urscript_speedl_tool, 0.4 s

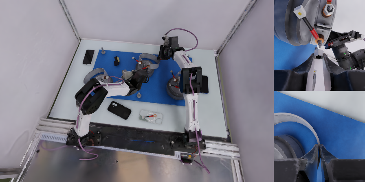R 154 877 746, -42 69 59, 91 33 26, 5. L 51 818 586, 15 41 90, 0 -91 42, 15. Camera 937, -1 88 47, 100 1 0

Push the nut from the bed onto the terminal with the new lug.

speedl(in_tool([0.000, 0.000, 0.000, 0.00, 0.00, 0.00]), a=5) # right
rq_move(255) # right
speedl(in_tool([0.000, -0.002, 0.000, 0.00, 0.00, 0.00]), a=5) # left
rq_move(255) # left
